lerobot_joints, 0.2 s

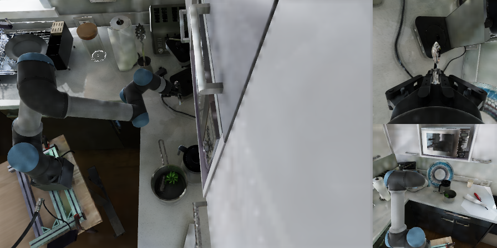R joints -165 -57 97 -165 -87 -83, 694 341 139, 55 20 -81, 81 10 57, 13. Camera 686 -410 1238, 3 45 -89, 100 -7 0
{"j1.pos": -164.8, "j2.pos": -56.9, "j3.pos": 96.5, "j4.pos": -165.2, "j5.pos": -87.0, "j6.pos": -83.2, "grip.pos": 15}

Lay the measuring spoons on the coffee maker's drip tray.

{"j1.pos": -159.2, "j2.pos": -52.2, "j3.pos": 95.2, "j4.pos": -172.8, "j5.pos": -85.5, "j6.pos": -87.5, "grip.pos": 0}
